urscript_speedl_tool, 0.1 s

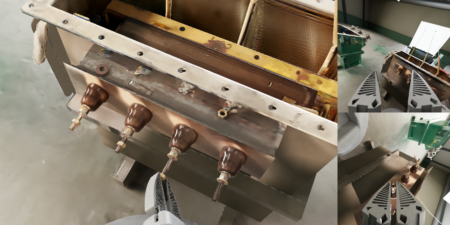R -17 666 203, -12 50 86, -63 -71 32, 15. L -289 457 135, 9 37 92, 95 -32 4, 119. Camera 1433, 0 88 47, 100 0 0

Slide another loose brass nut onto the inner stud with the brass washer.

speedl(in_tool([0.000, 0.000, 0.000, 0.00, 0.00, 0.00]), a=5) # right
rq_move(233) # right
speedl(in_tool([0.000, 0.000, 0.000, 0.00, 0.00, 0.00]), a=5) # left
rq_move(2) # left
